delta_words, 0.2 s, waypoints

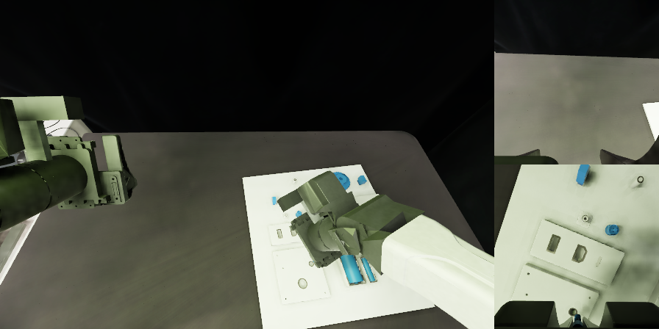R 156 510 92, -10 98 19, 87 0 49, 10. L -242 330 180, -3 67 74, 100 0 4, 72. Camera 564, 0 83 56, 100 0 0

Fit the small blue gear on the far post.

R left 4 down 5 near 2 cw 1 close 10 L right 0 tipaway 0
